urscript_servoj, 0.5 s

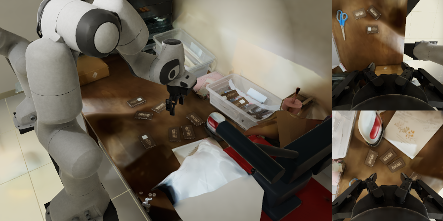R joints 11 6 6 -138 -6 148 41, 493 -161 134, 8 -3 -100, -90 -43 -6, 76. L joints 0 -40 0 -154 0 112 44, 324 303 295, -3 0 -100, -100 -1 3, 85. Camera -43 -869 886, 42 63 -65, 83 -56 0
servoj([0.1975, 0.1079, 0.0994, -2.4099, -0.1127, 2.5830, 0.7227]) # right
rq_move(26) # right
servoj([-0.0031, -0.6930, 0.0049, -2.6917, -0.0054, 1.9633, 0.7717]) # left
rq_move(0) # left

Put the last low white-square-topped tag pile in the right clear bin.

servoj([0.2429, -0.0506, 0.1118, -2.6116, -0.0237, 2.6148, 0.9188]) # right
rq_move(27) # right
